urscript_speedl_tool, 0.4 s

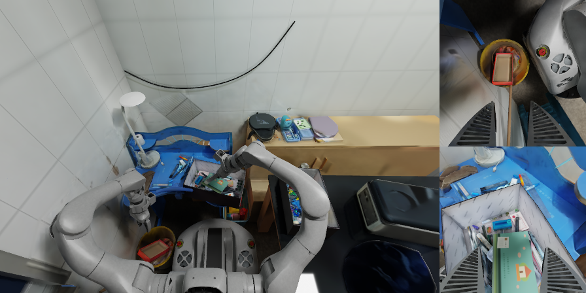R -46 891 616, -43 85 31, 63 4 77, 105. L -448 1060 378, -12 97 -20, 86 0 -51, 59. Camera 1041, -1 73 69, 100 2 0

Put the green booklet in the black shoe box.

speedl(in_tool([0.054, 0.003, -0.129, 0.00, 0.00, 0.00]), a=5) # right
rq_move(29) # right
speedl(in_tool([-0.029, 0.002, -0.107, 0.01, 0.10, 0.00]), a=5) # left
rq_move(128) # left
